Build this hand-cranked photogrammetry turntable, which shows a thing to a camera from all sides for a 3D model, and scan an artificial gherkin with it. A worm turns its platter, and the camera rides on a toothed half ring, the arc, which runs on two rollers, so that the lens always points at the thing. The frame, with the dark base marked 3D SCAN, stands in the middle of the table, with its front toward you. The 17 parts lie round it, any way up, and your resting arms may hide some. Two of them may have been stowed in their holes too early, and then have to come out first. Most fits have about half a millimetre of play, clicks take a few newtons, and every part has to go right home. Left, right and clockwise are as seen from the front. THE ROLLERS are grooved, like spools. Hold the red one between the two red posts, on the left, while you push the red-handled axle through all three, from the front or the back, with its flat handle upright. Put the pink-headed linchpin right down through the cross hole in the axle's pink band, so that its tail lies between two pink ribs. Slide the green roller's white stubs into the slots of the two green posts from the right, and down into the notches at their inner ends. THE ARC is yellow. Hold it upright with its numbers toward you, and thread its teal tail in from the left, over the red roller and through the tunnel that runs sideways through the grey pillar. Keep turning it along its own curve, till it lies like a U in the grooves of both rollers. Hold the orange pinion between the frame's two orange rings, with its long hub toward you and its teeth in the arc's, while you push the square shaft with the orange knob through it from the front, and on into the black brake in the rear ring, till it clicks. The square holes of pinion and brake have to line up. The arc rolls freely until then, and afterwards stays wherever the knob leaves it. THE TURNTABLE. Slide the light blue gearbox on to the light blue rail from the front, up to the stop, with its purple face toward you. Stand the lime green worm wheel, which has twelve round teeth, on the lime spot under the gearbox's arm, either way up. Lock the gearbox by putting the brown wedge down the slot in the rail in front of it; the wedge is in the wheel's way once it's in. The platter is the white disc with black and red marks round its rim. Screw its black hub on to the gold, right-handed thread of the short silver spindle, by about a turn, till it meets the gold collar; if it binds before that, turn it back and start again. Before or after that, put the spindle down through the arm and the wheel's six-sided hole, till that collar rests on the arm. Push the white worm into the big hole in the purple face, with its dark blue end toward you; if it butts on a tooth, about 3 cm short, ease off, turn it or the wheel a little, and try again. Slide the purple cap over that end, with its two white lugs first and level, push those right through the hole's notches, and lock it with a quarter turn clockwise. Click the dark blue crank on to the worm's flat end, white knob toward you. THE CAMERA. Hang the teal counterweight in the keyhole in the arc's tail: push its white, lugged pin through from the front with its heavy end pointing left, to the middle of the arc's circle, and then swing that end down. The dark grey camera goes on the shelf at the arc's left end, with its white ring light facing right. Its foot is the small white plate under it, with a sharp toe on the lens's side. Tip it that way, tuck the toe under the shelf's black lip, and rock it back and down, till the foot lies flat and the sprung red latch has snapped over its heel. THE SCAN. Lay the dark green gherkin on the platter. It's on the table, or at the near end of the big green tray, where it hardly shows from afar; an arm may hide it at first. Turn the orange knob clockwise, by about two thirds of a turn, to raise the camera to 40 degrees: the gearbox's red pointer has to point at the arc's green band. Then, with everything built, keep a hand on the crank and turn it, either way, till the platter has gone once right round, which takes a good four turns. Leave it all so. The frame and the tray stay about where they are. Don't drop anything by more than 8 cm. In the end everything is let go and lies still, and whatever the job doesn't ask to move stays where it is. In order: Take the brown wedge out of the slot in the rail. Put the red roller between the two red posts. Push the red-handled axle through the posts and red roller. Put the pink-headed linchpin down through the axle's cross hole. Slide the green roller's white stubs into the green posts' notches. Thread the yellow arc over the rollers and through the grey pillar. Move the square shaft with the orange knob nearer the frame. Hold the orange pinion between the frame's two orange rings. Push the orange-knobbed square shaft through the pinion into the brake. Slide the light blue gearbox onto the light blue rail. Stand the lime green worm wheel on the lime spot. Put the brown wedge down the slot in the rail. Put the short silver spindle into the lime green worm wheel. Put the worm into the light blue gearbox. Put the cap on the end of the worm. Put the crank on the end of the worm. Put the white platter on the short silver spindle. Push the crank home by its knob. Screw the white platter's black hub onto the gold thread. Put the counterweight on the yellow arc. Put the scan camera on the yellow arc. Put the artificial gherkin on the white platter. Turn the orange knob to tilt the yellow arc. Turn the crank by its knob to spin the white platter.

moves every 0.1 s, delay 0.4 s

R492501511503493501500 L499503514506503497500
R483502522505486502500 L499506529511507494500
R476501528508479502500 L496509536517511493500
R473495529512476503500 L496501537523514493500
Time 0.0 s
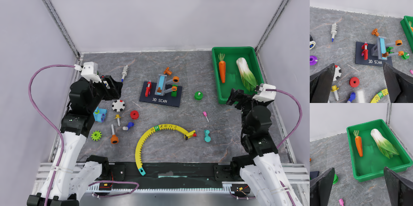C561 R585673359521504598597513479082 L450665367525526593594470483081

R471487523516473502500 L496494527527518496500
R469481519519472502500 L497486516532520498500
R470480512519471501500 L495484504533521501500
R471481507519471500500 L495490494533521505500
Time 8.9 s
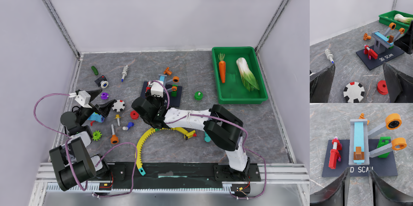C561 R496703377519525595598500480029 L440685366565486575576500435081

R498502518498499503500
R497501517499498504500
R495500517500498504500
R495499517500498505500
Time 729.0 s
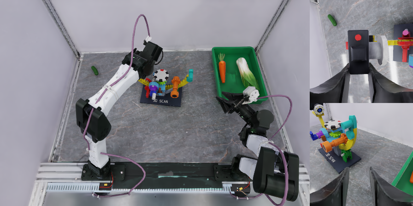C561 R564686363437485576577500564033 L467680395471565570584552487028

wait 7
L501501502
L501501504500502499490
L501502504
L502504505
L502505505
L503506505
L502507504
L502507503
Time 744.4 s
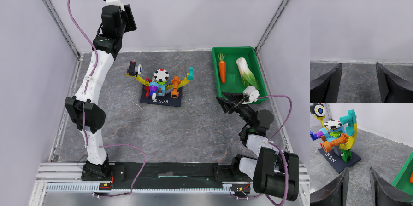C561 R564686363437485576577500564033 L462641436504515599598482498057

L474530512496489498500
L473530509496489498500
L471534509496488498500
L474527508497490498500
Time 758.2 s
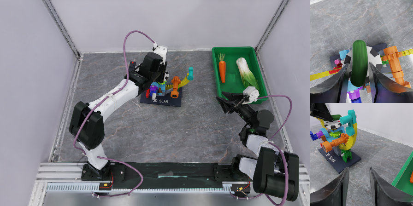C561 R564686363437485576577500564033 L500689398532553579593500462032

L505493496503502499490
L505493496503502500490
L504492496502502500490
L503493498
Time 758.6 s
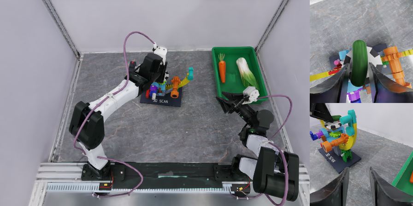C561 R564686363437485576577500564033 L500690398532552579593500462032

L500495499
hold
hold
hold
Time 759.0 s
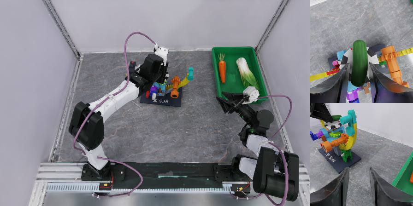C561 R564686363437485576577500564033 L501688397534551579592500461032

hold
L500502500
L500504500501499499490
L499505500
L499507500
L500507499
L500506500502499499490
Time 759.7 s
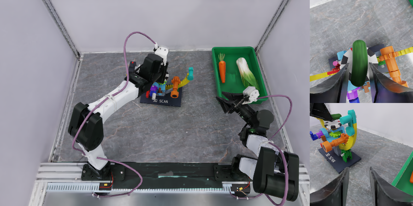C561 R564686363437485576577500564033 L501688397534551579592500460032

L500506499
L500506499
L500503500
L499503500
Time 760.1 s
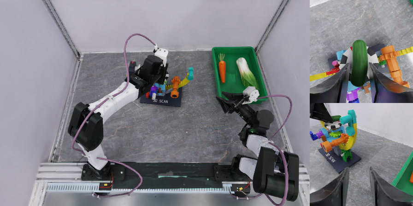C561 R564686363437485576577500564033 L501690397534550580592500460032

L499503500
L499504500
L499503500
L499503500
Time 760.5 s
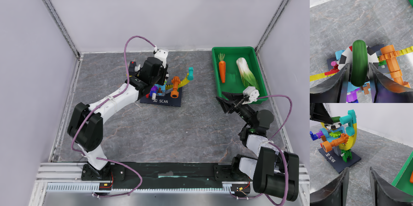C561 R564686363437485576577500564033 L501691397535549580592500460032

L499503500
L498503500
L498503500
L498503500
L498503500
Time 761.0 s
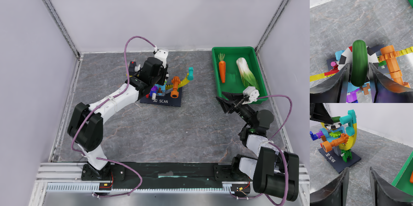C561 R564686363437485576577500564033 L501691397535548581592500460032

L498503500
L498503500
L498503500
L499503500
L499503499
L499503499
L498503500
L499503500
L499503500
L499503499
L499503499
L499503499
L499503499
L499503499
L499503499499499500514
L500503499499499500505
L499503499
L501502499
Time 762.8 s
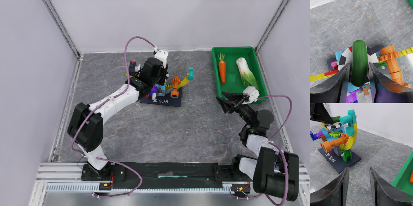C561 R564686363437485576577500564033 L501691397534548581592500461032

L501502499
L501502499
L501502499
L500502499
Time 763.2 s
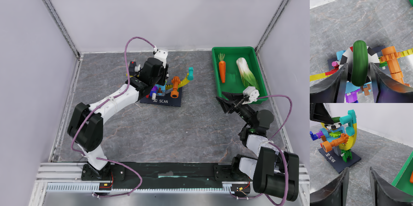C561 R564686363437485576577500564033 L501691397533547582593500462037

L501502499
L501502499
L501502499
L500502499
L500502499
L500502499
L501502499
L501502499
L500502499
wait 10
L500496498500501500528
L499490497500501500528
L499485497500501500521
L500479497
L498472491
L495464485503501498500
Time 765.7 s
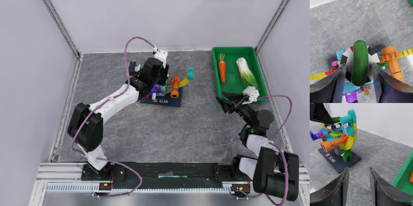C561 R564686363437485576577500564033 L500691397533548581593500462063

L489452482505500497489
L484440482508500495489
L478424486513498491492
L474413489516497488500
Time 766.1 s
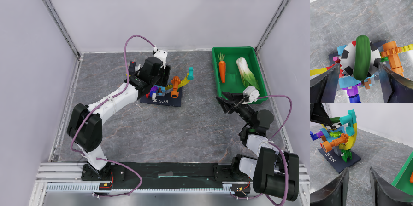C561 R564686363437485576577500564033 L498691394531554578593501462064

L483425496516498489500
L485431492518494487500
L487435486520491484500
L492445480522488481500
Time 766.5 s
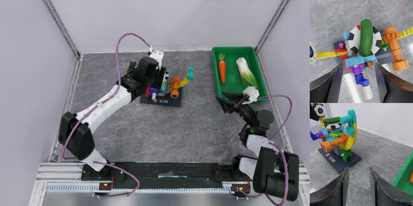C561 R564686363437485576577500564033 L492681385531555578592502462054

L496450479524485477500
L507461486526484474500
L513469494525482471500
L519479499524481468500
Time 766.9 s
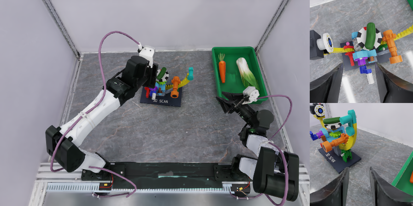C561 R564686363437485576577500564033 L486670378530547583594498467054

L524480501524481465500
L526482504523482464500
L527484506521484465500
L526487508519485467500
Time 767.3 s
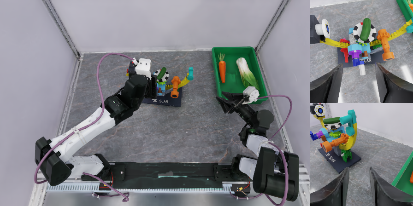C561 R564686363437485576577500564033 L489674370526535590597491476054

L526491508517488470500
L526493507516490471500
L526495507514491472500
L524498506513493474500
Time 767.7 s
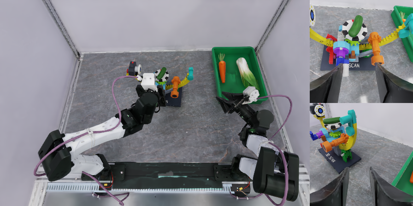C561 R564686363437485576577500564033 L498683368521521596596477484054

L524500506512494476500
L521499506511495478500
L516491506511496480500
L513487505510496481500
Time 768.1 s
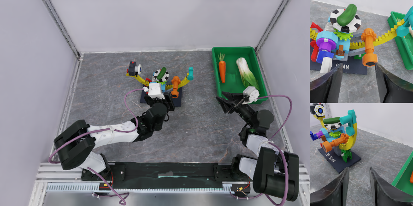C561 R564686363437485576577500564033 L506694368517514597594468488054

L510485505510497482500
L510487504509497484500
L509489504508498485500
L508487503507498486500
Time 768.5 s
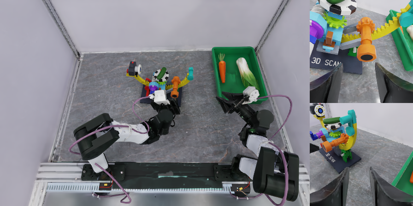C561 R564686363437485576577500564033 L511703369516510598592462489054

L507484503507498486500
L507483503507498487500
L507483503507498488500
L507484503507498488500
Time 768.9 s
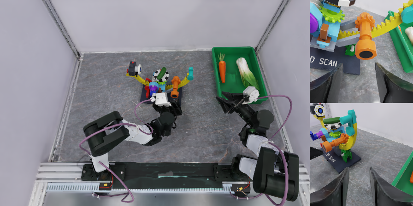C561 R564686363437485576577500564033 L513707370516508598591460489054

L507483503507498488500
L506480503507498488500
L506476503507498488500
L505474503507498488500
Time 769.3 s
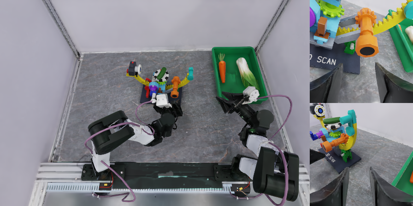C561 R564686363437485576577500564033 L514710370516508598591459489054

L505474503507498488500
L505474503507498488500
L505475503507498488500
L505476503506499489500
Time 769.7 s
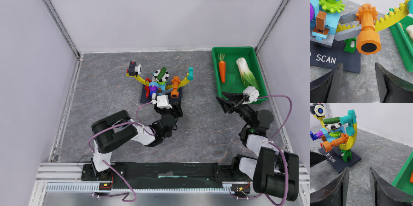C561 R564686363437485576577500564033 L514711370516508598590459489054

L504479503505499491500
L503482502504500492500
L502487501503500494500
L501492500502500497500
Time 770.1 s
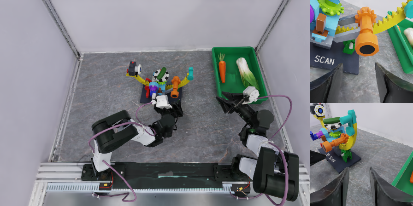C561 R564686363437485576577500564033 L515709370515505599589455489054

L501495500
L501498500
hold
hold
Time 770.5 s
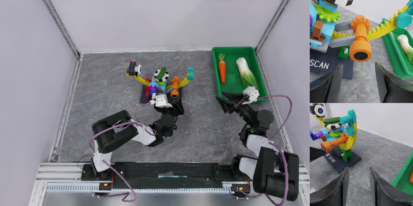C561 R564686363437485576577500564033 L516705371515501599586450488054

hold
hold
L500500506499500495500
L499500512499499490500
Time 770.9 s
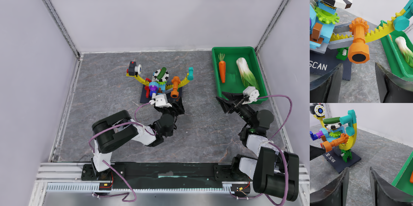C561 R564686363437485576577500564033 L516705371515500599585450487054

L499501514498499489500
L499503515498500490500
L499506515498500493500
L500507514498501495500
L502508514498501496500
L502508514499501498500
L501508514
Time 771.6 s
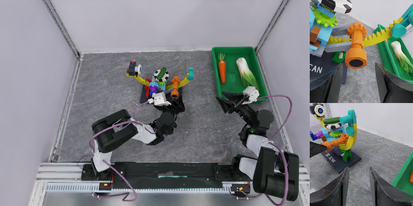C561 R564686363437485576577500564033 L516703373513499599581442489054

L500509511
L499508508
L499507506
L499507505
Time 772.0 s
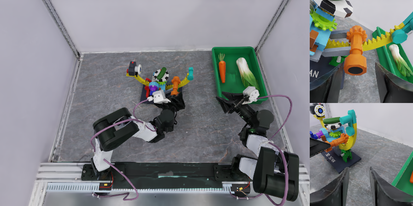C561 R564686363437485576577500564033 L517703376513499599579440489054

L499507505
L499508505
L499507505
L500505503
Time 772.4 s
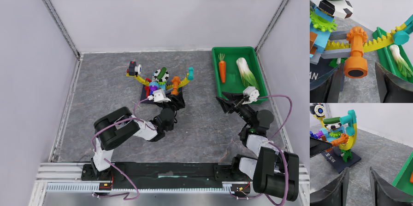C561 R564686363437485576577500564033 L517703377513499599579440488054

hold
hold
hold
hold
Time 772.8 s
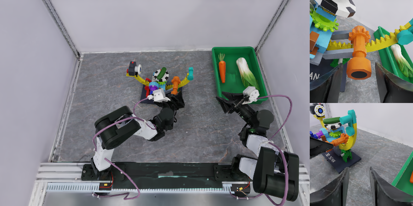C561 R564686363437485576577500564033 L516705378514500599579440489054

L499501500499500500467
L499501500499500500467
L499501499499500500477
L500500499500500501486
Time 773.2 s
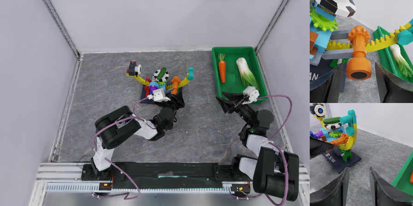C561 R564686363437485576577500564033 L517705378514499599579439488054

L500500499500500501486
L500500499500500501486
hold
hold
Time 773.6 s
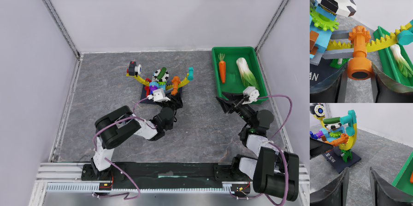C561 R564686363437485576577500564033 L517705379514500599579439489036

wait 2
L501500499501501508490
L502500498502501516490
L502500498503501523490
L502500498503500528490
L501500499504500530490
L501500499504500531490
L500500499504500532490
L500500500504500532490
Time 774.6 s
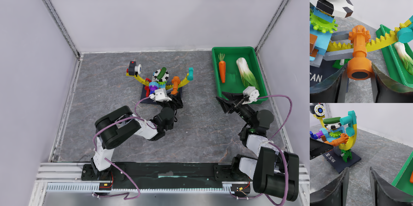C561 R564686363437485576577500564033 L517705379514500599586450487036

L500500500504499532490
L500500500505499532490
L500501500505499532490
L500500500505499532490
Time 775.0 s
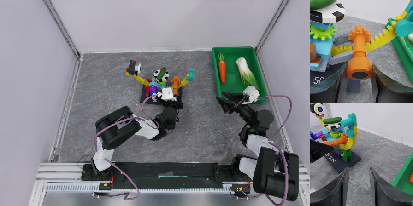C561 R564686363437485576577500564033 L517705379515500599596475486036

L500500500505499531490
L500500500505499531490
L500500500505499531490
L500500500505499531490
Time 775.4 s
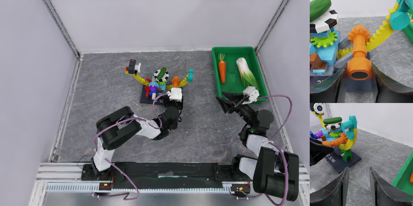C561 R564686363437485576577500564033 L517705379515501599599504485036

L500500500506499531490
L500500500506499532490
L500500500506499532490
L500500500505499531490
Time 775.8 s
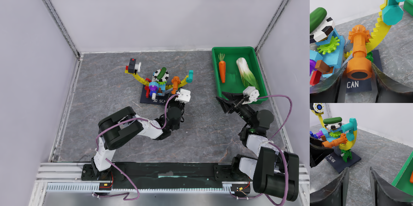C561 R564686363437485576577500564033 L517705379515501599594531486036

L500500499505500530490
L500500499505500530490
L500500499506500531490
L500500499506499531490
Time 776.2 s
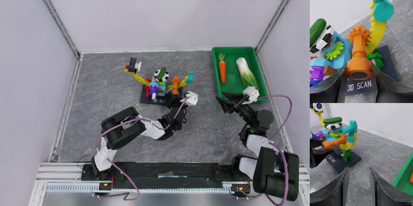C561 R564686363437485576577500564033 L517705379514501599582557488036

L500500499506499531490
L500500499506499531490
L500500499506499531490
L500499499505500530490
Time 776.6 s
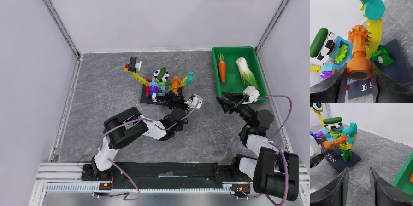C561 R564686363437485576577500564033 L516705379514501599564576490036

L500500499505500530490
L500500499505500530490
L501500499506500531490
L501500498506500531490
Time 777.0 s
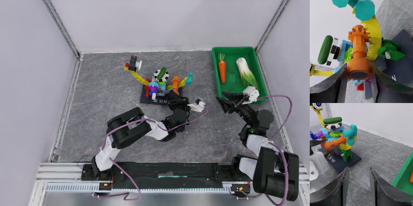C561 R564686363437485576577500564033 L516705379514501599540592493036

L501500498506499531490
L501500498506499531490
L501499499504499523490
L501500499503500514490
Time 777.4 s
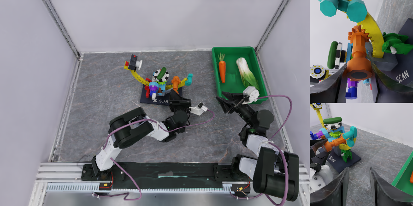C561 R564686363437485576577500564033 L516705379515501599514599497036

L501500498502500507490
L502500498502500504490
L502500498
L501500498
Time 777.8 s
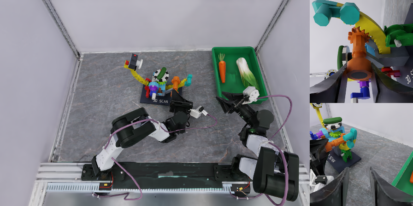C561 R564686363437485576577500564033 L516705379514501599490600500036

hold
hold
hold
hold
